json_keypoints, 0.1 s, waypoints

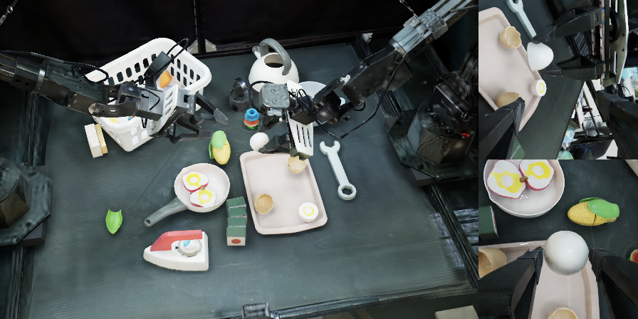R -11 -69 136, 25 66 -71, 96 -10 25, 36. L -16 25 195, -2 -91 -42, -38 -38 84, 59. Camera -703 98 927, 63 -11 -77, -17 -98 0
{"right": {"points": [-41.0, -148.4, 220.6, -37.8, -66.3, 128.8, 16.4, -72.0, 142.7]}, "left": {"points": [-13.6, 134.1, 245.3, -31.1, 10.0, 228.9, -0.9, 40.0, 161.9]}}

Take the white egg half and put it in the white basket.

{"right": {"points": [-42.2, -133.8, 240.2, -25.8, -42.4, 160.9, 16.7, -49.3, 174.5]}, "left": {"points": [-10.2, 124.6, 244.6, -25.9, 0.4, 226.9, 3.0, 31.7, 159.9]}}
